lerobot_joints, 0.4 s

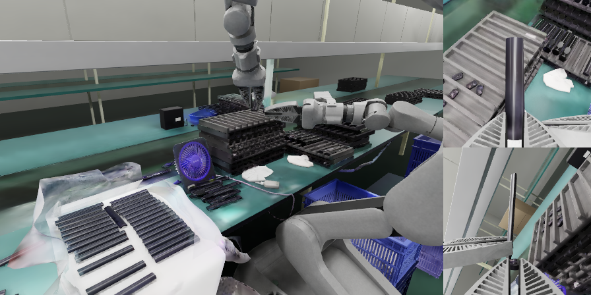R joints -108 -12 -20 -128 66 -15 -9, 512 56 264, 84 53 -6, 21 -43 -88, 11. L joints -39 53 129 -107 -93 38 -18, 559 78 285, 26 -50 -82, -85 -52 5, 19. Camera -94 782 490, 71 -60 -36, -64 -77 0
{"right_j1.pos": -108.1, "right_j2.pos": -11.6, "right_j3.pos": -19.5, "right_j4.pos": -128.3, "right_j5.pos": 65.9, "right_j6.pos": -15.2, "right_j7.pos": -9.3, "right_grip.pos": 9, "left_j1.pos": -39.1, "left_j2.pos": 52.7, "left_j3.pos": 129.3, "left_j4.pos": -106.5, "left_j5.pos": -93.1, "left_j6.pos": 38.2, "left_j7.pos": -18.2, "left_grip.pos": 16}

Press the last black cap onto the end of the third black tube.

{"right_j1.pos": -102.0, "right_j2.pos": -8.5, "right_j3.pos": -21.3, "right_j4.pos": -123.1, "right_j5.pos": 66.6, "right_j6.pos": -16.4, "right_j7.pos": -10.8, "right_grip.pos": 5, "left_j1.pos": -38.2, "left_j2.pos": 49.7, "left_j3.pos": 127.5, "left_j4.pos": -104.7, "left_j5.pos": -97.2, "left_j6.pos": 38.7, "left_j7.pos": -15.1, "left_grip.pos": 11}
